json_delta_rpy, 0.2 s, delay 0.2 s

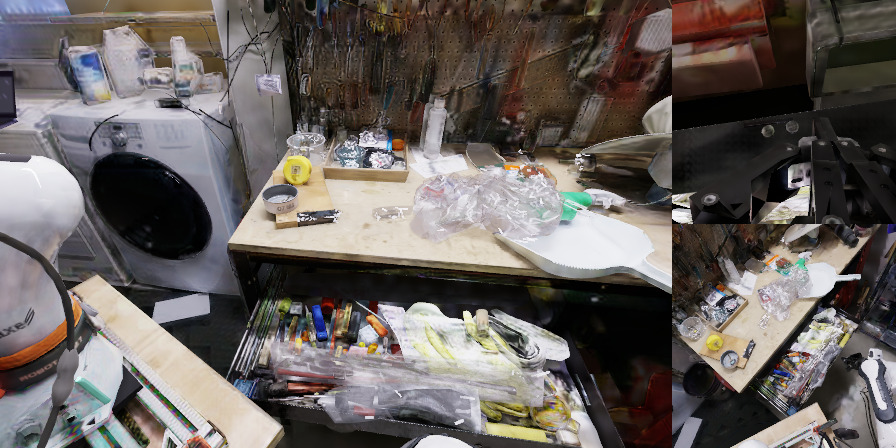R 291 -542 -176, 64 31 -70, -33 94 12, 0. Camera 22 -509 453, 64 48 -59, 59 -81 -2

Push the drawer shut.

{"arm": {"position": {"x": 18.6, "y": 8.1, "z": 0.1}, "rotation": {"roll": 0.1, "pitch": 0.0, "yaw": -0.1}}}
